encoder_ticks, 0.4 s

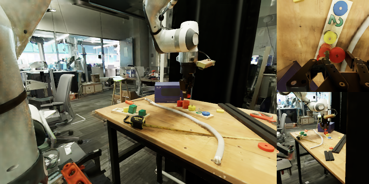R joints -4 34 14 -94 -9 132 -85, 702 94 99, 8 1 -100, -99 -13 -8, 36. Camera 53 -282 267, 63 75 -21, 76 -64 -2
1998,2433,2207,976,1946,3555,1076,36

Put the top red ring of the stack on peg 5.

2041,2484,2206,1055,1938,3532,1134,22
